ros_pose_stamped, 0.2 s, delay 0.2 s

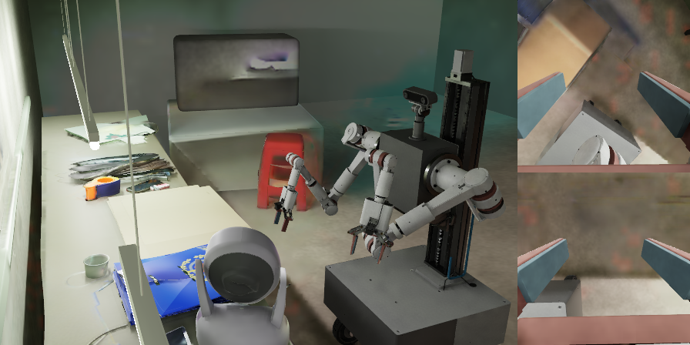R 454 -405 -186, 29 1 -96, -2 -100 -2, 78. L 517 377 68, 23 4 -97, 64 -76 12, 78. Base. Camera 1406 1663 913, -36 -87 -34, -92 38 0
right_pose: {position: {x: 0.4538, y: -0.4046, z: -0.1861}, orientation: {x: -0.989, y: 0.011, z: -0.148, w: 0.007}}
right_gripper: {position: 0.0782}
left_pose: {position: {x: 0.5169, y: 0.3771, z: 0.0683}, orientation: {x: 0.930, y: 0.348, z: 0.118, w: 0.023}}
left_gripper: {position: 0.0782}
base: {forward: 0.0000, left: 0.0000, turn_left: 0.000}

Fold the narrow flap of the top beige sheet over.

left_pose: {position: {x: 0.5169, y: 0.3771, z: 0.0684}, orientation: {x: 0.930, y: 0.348, z: 0.118, w: 0.022}}
base: {forward: -0.0023, left: -0.0194, turn_left: 0.000}
